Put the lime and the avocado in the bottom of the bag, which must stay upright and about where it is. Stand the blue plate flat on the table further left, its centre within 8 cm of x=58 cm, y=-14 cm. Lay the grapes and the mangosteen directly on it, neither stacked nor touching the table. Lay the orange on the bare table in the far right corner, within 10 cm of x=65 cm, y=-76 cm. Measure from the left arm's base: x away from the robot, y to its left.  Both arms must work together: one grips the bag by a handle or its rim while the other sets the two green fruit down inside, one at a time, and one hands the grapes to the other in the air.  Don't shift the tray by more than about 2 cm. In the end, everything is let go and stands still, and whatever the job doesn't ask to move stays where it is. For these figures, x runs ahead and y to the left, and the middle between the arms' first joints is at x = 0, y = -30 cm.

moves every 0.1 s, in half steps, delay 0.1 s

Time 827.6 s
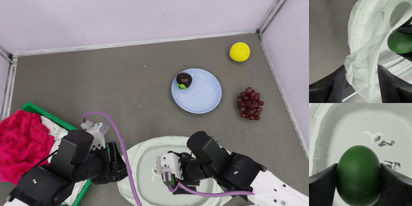C568 R511675250428567484490513599061 L476661254550583526584447507046

R457544521512508510490
R467526519510508510490
R472522514510506508490
R485518507507504505490
R493514504504504501490
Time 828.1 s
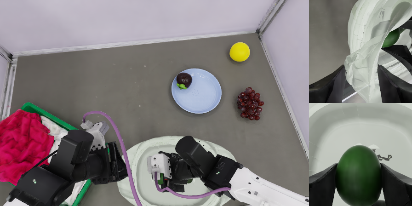C568 R504683252425565488492510599061 L476661254550583526584447507046

R499508504
R502508502
R504508501
R504508501
R504508499
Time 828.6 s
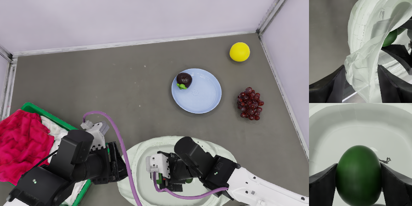C568 R503683252425565489493509599061 L476661254550583526584447507046

R502506500
hold
hold
hold
hold
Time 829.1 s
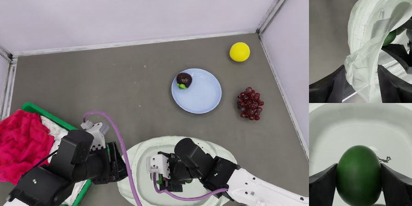C568 R504684252425565490494508600061 L476661254550583526584447507046

hold
R502500498500500500520
R502500498500500500520
R502500498500500500518
hold
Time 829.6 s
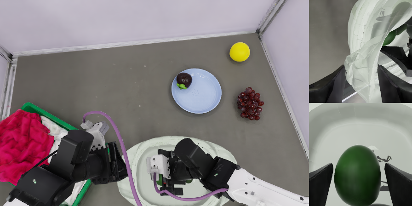C568 R504684252425565490494508599079 L476661254550583526584447507046

hold
hold
hold
R513472504
R526446505
R544412507
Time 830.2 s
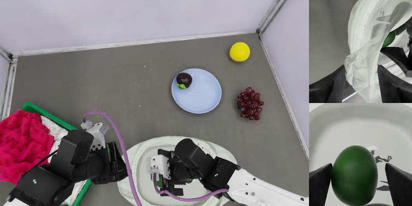C568 R504683251425565490494508599079 L476661254550583526584447507046

R555388511
R559374511 L500500500500500500520
R566376501496492499500 L500500500500500500520
R571384490491490496500 L500500500500500500533
R574390483489488494500 L502498502500500498516
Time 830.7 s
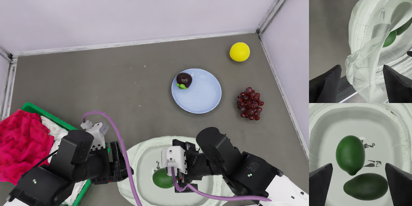C568 R513662257423563497498503600079 L476661254549583526585447507065

R571384479489488494500 L502496502500500498519
R569376476489488494500 L502496502502500498509
R589392496487506488500 L489476494502500498507
R611414514486522482500 L475454487
R630462545482540473506 L465424499500498498495
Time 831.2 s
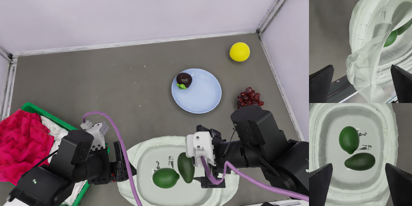C568 R526639261424565501502501600079 L475662253549584525585448508086

R633496563479546467506 L464396515501496496495
R630522580479548466505 L491408569497490495481
R628530590481548465500 L516444609491486496484
R627532595483548467500 L540488639481480496475
R626532599485548468500 L551508653481474496486
